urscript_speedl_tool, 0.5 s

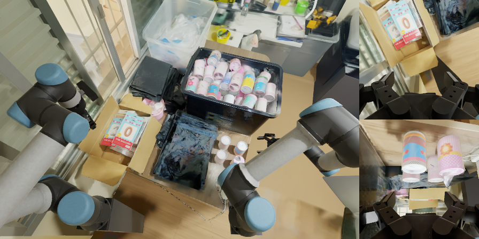R 492 1178 492, -85 50 17, -20 0 -98, 85. L -387 742 420, -2 100 1, 73 2 -68, 85. Camera 1362, 0 87 50, 100 0 0

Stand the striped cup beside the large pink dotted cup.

speedl(in_tool([-0.021, 0.011, -0.039, 0.00, 0.00, 0.00]), a=5) # right
rq_move(0) # right
speedl(in_tool([0.000, 0.000, 0.000, 0.00, 0.00, 0.00]), a=5) # left
rq_move(0) # left
